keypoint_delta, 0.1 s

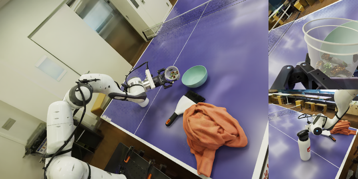R -155 581 862, 95 29 7, -13 62 -78, 77. Camera 718, -41 45 79, 74 68 0

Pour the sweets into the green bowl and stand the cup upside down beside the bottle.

R541511536494511474507475549
